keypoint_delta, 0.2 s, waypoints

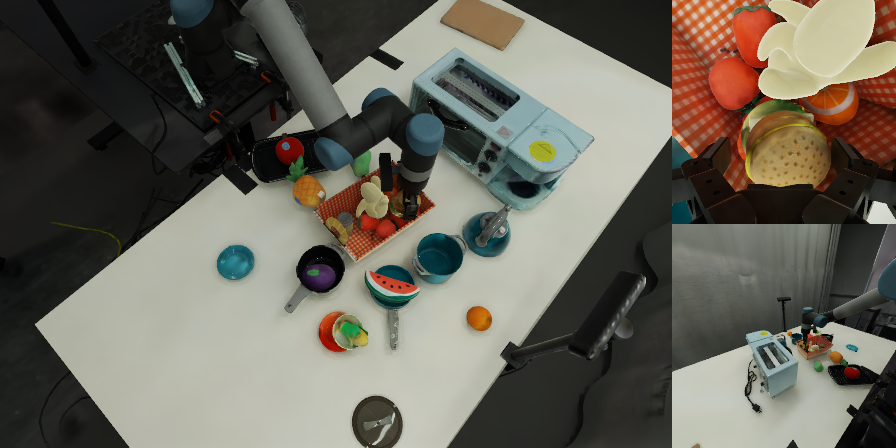R 182 970 557, 0 100 1, -2 -1 100, 82. Camera 1066, 0 89 45, 100 0 0

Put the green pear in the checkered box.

R501476500499500505500500496
